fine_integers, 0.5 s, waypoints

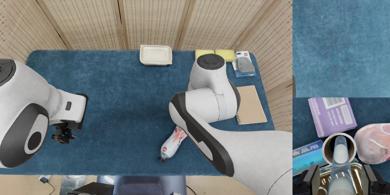R 464 -172 175, -13 -15 -98, -71 70 -1, 39. L 330 259 307, -2 -2 -100, -100 -5 2, 85. Camera 244 16 866, 35 3 -94, 14 -99 1
46389,-17236,17466,11369,-27299,1317,3871,33010,25897,30725,22557,-21416,38,8495

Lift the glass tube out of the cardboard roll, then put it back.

47395,-15932,25468,11333,-27301,1296,5960,33011,25896,30725,22557,-21416,38,8494
